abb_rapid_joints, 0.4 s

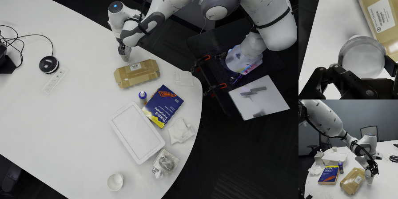R joints -25 51 -8 -87 7 140 -4, 600 -376 155, 1 -1 -100, 55 84 -1, 77. Camera 698 256 1096, -11 -26 -96, -92 39 0
MoveAbsJ [-25.4,51.2,-8.0,-87.0,7.4,139.9,-3.9], vmax, fine, tool0;
g_MoveTo 76.7;

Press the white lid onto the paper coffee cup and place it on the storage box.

MoveAbsJ [-24.9,50.7,-7.9,-84.9,7.6,136.3,-2.7], vmax, fine, tool0;
g_MoveTo 66.8;
